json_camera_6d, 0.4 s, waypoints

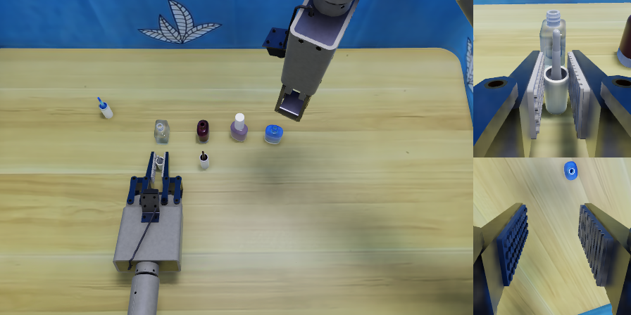R 82 -79 581, -2 32 95, 44 -85 29, 35. L -136 9 781, -1 -79 61, 100 0 2, 15. Camera 777, 2 -33 -95
{"right": {"position": [0.082, -0.079, 0.581], "rotation": [-0.897, -0.424, 0.124, 0.441, -0.848, 0.294], "gripper": 0.035}, "left": {"position": [-0.136, 0.009, 0.781], "rotation": [0.011, -0.615, -0.789, 1.000, -0.003, 0.017], "gripper": 0.015}}

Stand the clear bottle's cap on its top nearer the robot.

{"right": {"position": [0.081, -0.079, 0.579], "rotation": [-0.897, -0.425, 0.121, 0.441, -0.848, 0.294], "gripper": 0.036}, "left": {"position": [-0.137, 0.015, 0.776], "rotation": [0.011, -0.615, -0.789, 1.000, -0.003, 0.017], "gripper": 0.031}}
